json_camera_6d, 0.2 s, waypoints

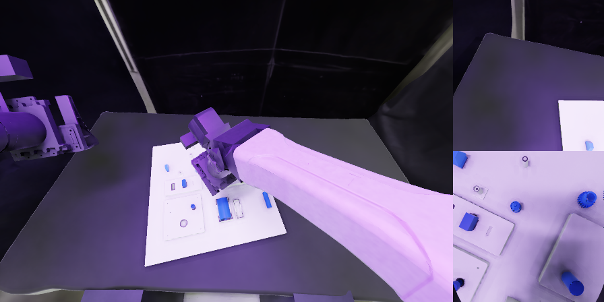R -15 99 464, -24 29 93, 79 -50 36, 42. L -336 -13 364, -15 -22 96, 98 -17 11, 73. Camera 510, 0 -57 -82
{"right": {"position": [-0.015, 0.099, 0.464], "rotation": [-0.564, -0.819, 0.109, 0.790, -0.497, 0.359], "gripper": 0.042}, "left": {"position": [-0.336, -0.013, 0.364], "rotation": [-0.144, -0.959, -0.243, 0.978, -0.175, 0.110], "gripper": 0.073}}

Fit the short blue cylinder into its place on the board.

{"right": {"position": [0.012, 0.073, 0.462], "rotation": [-0.526, -0.848, 0.066, 0.812, -0.478, 0.334], "gripper": 0.043}, "left": {"position": [-0.336, -0.012, 0.364], "rotation": [-0.137, -0.961, -0.241, 0.981, -0.166, 0.104], "gripper": 0.073}}
